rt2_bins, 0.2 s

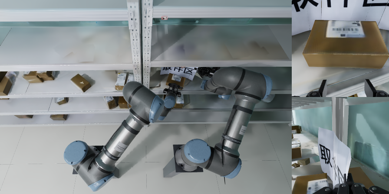R 667 -455 162, 54 81 -21, 83 -55 3, 3. L 551 -280 22, 72 -25 -65, -33 -95 0, 62. Camera -166 -34 1143, 50 -2 -86, -2 -100 1

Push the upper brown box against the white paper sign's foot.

0 128 128 128 128 128 128 255 129 128 128 128 128 128 74
